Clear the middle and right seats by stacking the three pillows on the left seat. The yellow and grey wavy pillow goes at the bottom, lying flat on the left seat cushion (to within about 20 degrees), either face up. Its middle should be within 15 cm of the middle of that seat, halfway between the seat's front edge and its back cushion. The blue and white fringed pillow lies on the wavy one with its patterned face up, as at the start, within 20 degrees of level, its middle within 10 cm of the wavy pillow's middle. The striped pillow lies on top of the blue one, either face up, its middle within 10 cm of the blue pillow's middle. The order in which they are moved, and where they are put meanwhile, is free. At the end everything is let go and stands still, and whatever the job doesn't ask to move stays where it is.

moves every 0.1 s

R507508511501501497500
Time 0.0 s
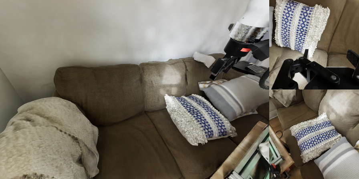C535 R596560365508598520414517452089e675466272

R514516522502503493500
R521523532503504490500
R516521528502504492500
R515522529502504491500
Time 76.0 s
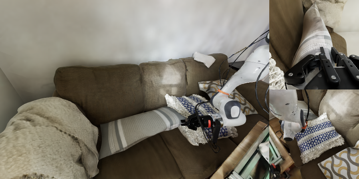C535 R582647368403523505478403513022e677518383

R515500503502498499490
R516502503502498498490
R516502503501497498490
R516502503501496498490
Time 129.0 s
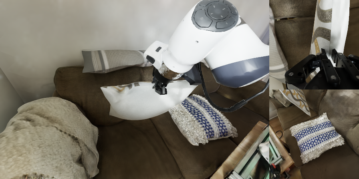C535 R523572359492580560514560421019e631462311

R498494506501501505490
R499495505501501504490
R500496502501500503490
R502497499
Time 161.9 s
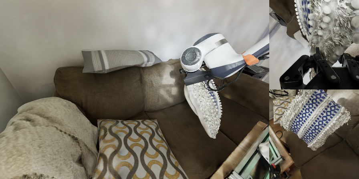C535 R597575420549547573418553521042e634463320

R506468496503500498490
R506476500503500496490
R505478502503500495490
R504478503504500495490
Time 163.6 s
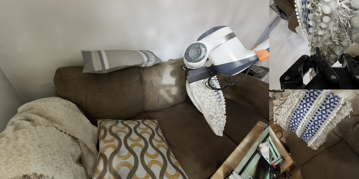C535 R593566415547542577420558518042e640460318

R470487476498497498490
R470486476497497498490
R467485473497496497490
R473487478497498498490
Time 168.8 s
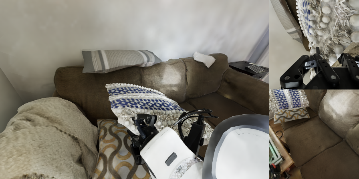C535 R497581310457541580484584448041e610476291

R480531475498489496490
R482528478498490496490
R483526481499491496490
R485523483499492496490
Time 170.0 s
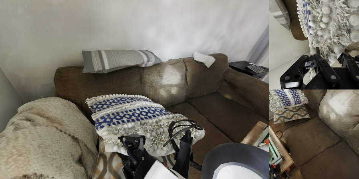C535 R490590299445543572497585447041e605481288

R495515497498498498490
R496513498498499498490
R496513498
R496513498
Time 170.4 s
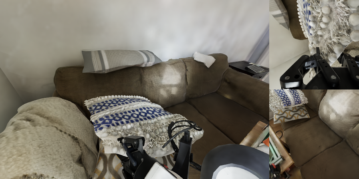C535 R490591298445543571498585447041e604481288

R497512499
R498509501
R498504502
hold
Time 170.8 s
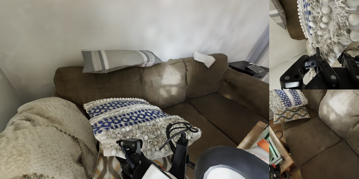C535 R489594298445545570500584446041e603483288

hold
R501498500
R502499500
R503500500
R503500500
R503500500
R503500500
R503500500
R503499500
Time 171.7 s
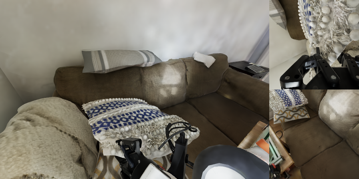C535 R488594298445545570499584446041e603483288

R502499500
R502499500
R502499500
R502499500
R502499500
R502499500
R502499500
R501498500
R501498500
R501498500
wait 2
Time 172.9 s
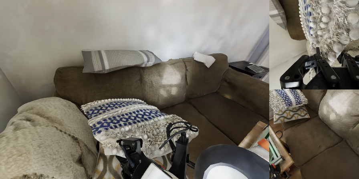C535 R489593298445545570500584446041e603483288

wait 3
R496515497503501499490
R493529495506503498490
R490543493509505497490
R488540493509505497490
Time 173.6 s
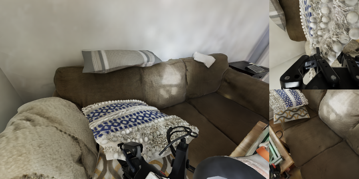C535 R490599297447544573501586449041e601486286

R484545492510505497490
R483545493510505498490
R482543495510505498490
R484538496509505499490
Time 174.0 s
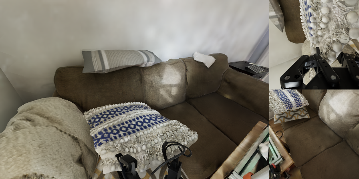C535 R488609295451541576503589454041e595496282

R486533497509504499490
R489528498508503499490
R491527500506502499490
R493526502505502499490
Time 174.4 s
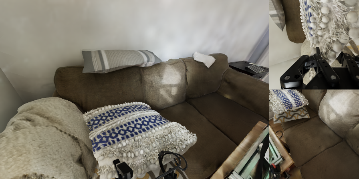C535 R486615293452537580504592460041e591505278

R494526503504502500490
R495526504503502500490
R496528505503502500490
R496529506503502500490
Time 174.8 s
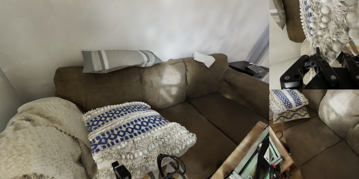C535 R485617292452535580505592462041e590507277

R497530506503503500490
R497529507502503500490
R498528508501503500490
R498527509
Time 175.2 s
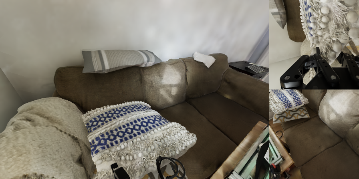C535 R485618291452534581505593464041e590509276

R499527510
R499527510
R500526510
R500526510
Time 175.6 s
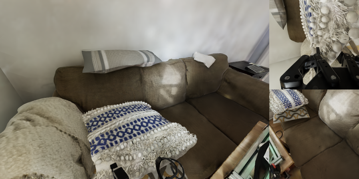C535 R484618291453534581505593464041e589510276

R501526510
R502526509
R502526509
R502525509
R502525509
R503519510498501500490
R503512510496501501490
R504506510494500501490
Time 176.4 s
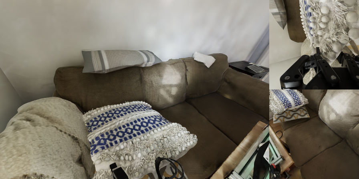C535 R484618291453534582504593464041e589510276

R504500511492500502490
R505500510493500502490
R505502508494500502490
R505504506496499502490
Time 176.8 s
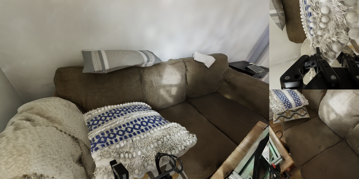C535 R484616293453536580503592460041e590507278

R505506504497499501490
R505506503497499501490
R505507503
R505507503
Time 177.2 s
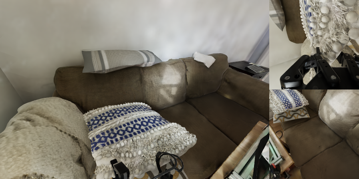C535 R484616294453537580503591460041e590506278

R504507502
R502507501
R501507501
R501507500
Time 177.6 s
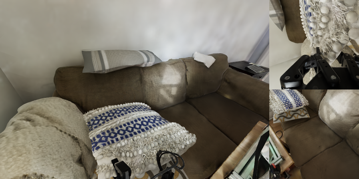C535 R485616294452537579502591459041e590505278

R501507500
R501507500
R501507500
R501507500499501499540
R501507500499501499540
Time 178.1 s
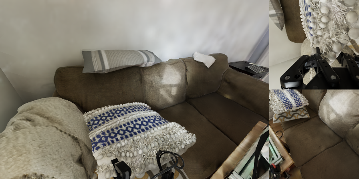C535 R485616294452537579503591459045e590505279

R501507500499501499540
R499504499499501500530
R496501496499500501520
R495499493499500501511
